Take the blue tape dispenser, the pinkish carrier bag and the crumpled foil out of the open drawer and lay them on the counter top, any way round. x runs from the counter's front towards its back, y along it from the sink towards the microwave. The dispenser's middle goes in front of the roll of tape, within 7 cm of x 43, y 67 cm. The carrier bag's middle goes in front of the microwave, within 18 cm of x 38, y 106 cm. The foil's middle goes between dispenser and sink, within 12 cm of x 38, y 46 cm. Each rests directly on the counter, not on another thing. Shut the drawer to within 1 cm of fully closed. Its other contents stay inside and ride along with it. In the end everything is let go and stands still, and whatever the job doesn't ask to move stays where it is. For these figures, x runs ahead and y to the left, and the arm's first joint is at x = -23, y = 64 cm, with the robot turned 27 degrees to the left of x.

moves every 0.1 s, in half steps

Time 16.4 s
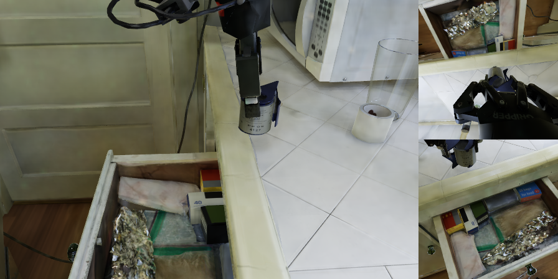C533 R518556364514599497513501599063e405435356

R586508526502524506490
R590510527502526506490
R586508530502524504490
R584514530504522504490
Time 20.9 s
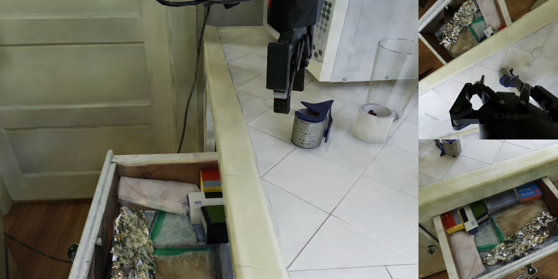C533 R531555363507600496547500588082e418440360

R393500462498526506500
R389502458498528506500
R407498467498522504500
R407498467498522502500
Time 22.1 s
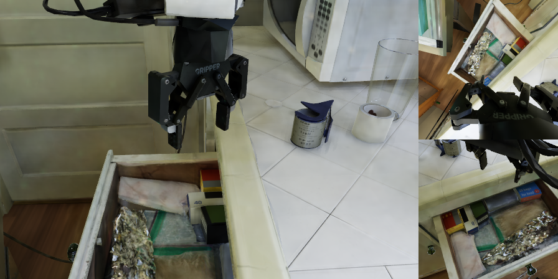C533 R495561347494600496577507563082e398433352

R423508468498520500500
R428516469498520500500
R430524469498522500500
R429538467496524500500
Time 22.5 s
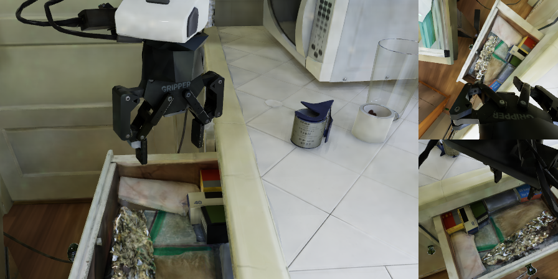C533 R486565343491600497584509554082e394432350

R431550467496524500500
R440564470496524500500
R448574474496524500500
R460586479496522502500
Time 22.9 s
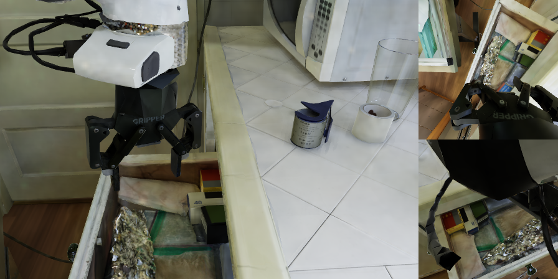C533 R478574339490599498590510543082e395432350

R473596484496520502500
R483584489498516502500
R487586491498514502500
R489590491500516504500
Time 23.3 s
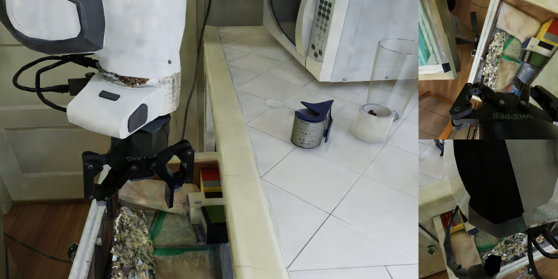C533 R475585338488599498592512537082e404434351

R491586493500514502500
R494582494500512502500
R496572496500508502500
R500560496
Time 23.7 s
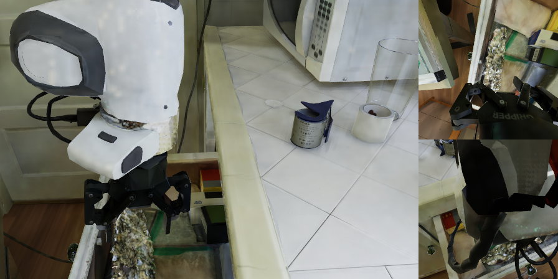C533 R473598337487599498595513528082e416439354

R502550496500502502500
R502540496502502502500
R504528498
R504522500
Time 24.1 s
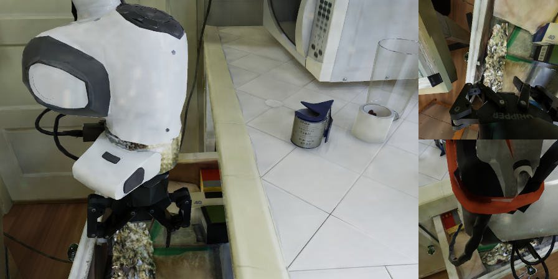C533 R473604336485599498596515525082e422442355

R504520500
R502520502502500500500
R500522502
R500522502
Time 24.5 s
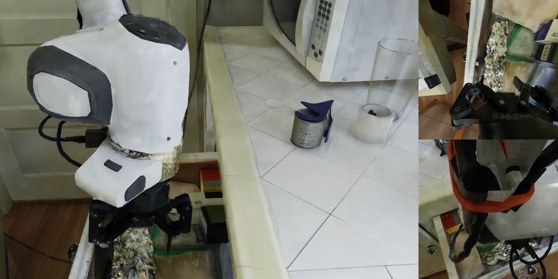C533 R473606336485599498596515524082e424444355

R500518502
R502512502
R502506502
R502502502
